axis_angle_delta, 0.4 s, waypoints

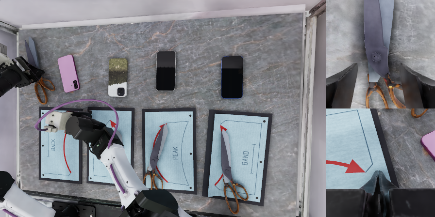R 403 286 24, 24 92 -31, 97 -25 0, 0. L 576 470 24, 58 14 -80, 24 -97 1, 62. Camera 456 -199 681, -3 19 -98, 1 -98 -19

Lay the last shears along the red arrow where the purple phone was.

right position: 0.0 -0.1 -0.3; rotation: -0.80 0.56 -0.21 1.2
left position: 0.5 0.1 -0.6; rotation: 0.45 -0.67 -0.58 0.9; gripper: 6.1
